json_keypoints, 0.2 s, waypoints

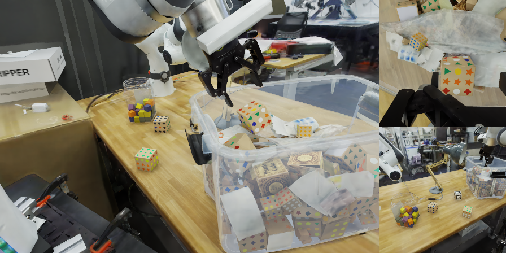R 474 -293 291, 24 -37 -90, -73 54 -42, 78. Camera -10 -472 490, 72 51 -48, 54 -84 -7
{"arm": {"points": [444.7, -248.9, 399.0, 509.4, -319.5, 311.8, 438.4, -266.7, 270.8]}}

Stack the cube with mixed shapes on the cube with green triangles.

{"arm": {"points": [448.3, -251.1, 396.5, 512.8, -322.8, 309.9, 441.7, -269.5, 268.3]}}
